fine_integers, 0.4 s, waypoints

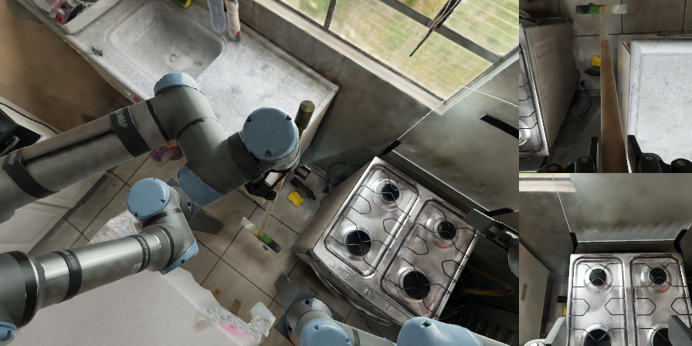R 379 -355 1340, 49 0 -87, 1 -100 1, 87. L 293 44 1202, 24 -3 -97, 0 100 -3, 30. Camera 91 -25 1821, 22 17 -96, 61 -79 0
37879,-35481,133982,30330,194,7946,8729,29253,4444,120211,-26,28961,-469,2954

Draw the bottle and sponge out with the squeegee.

37880,-35480,133983,30330,194,7946,8731,30453,2007,116512,-24,29033,-476,85
